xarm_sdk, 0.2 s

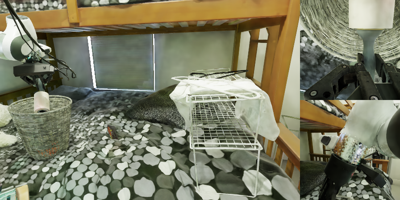R 230 574 362, 9 47 -88, -98 20 0, 24. Camera 193 -470 560, 52 80 -30, 83 -55 -4
arm.set_servo_cartesian([229.5, 573.9, 361.7, 179.8, 28.4, -101.9])
arm.set_gripper_position(227)

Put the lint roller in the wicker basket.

arm.set_servo_cartesian([225.1, 583.7, 321.5, 179.5, 28.1, -101.8])
arm.set_gripper_position(0)
